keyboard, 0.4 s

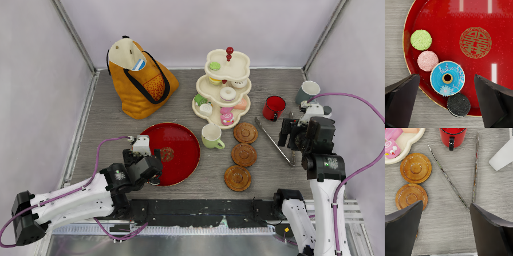R 334 728 388, 7 58 81, 100 -1 -8, 67. L -193 859 344, -1 61 79, 100 0 1, 78. Camera 961, -2 87 50, 100 2 0

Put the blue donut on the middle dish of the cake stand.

L> f14 s1
